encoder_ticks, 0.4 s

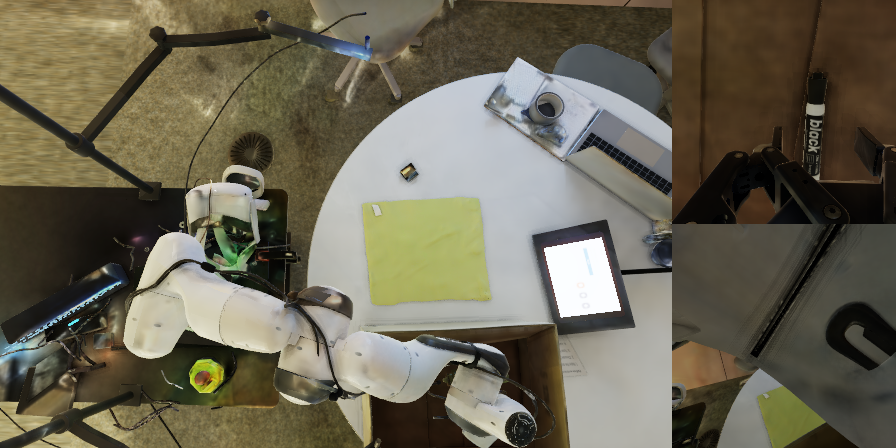R joints -12 65 -9 -61 11 125 56, 731 -222 55, -1 1 -100, 98 20 -1, 61. Camera 353 -4 1370, -1 18 -98, 100 6 0
1917,2787,1951,1352,2176,3471,2680,61

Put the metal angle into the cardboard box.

1921,2756,1946,1334,2175,3458,2679,74
